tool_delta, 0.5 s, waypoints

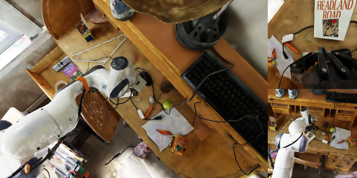R 19 835 66, 21 95 -24, -12 27 96, 0. Camera 1091, 0 100 8, 100 0 0

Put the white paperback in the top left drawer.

R496508523499504498500
